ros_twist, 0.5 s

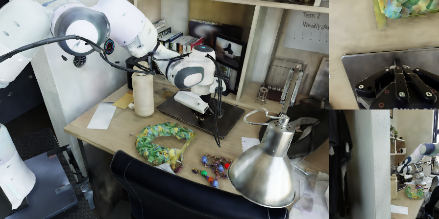R 728 -90 29, 9 2 -100, -22 97 0, 0. Camera 124 -683 683, 46 67 -58, 82 -57 0

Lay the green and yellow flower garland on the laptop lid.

twist: {linear: {x: -0.134, y: 0.026, z: 0.103}, angular: {x: 0.00, y: 0.02, z: -0.16}}
gripper: {position: 0.040}
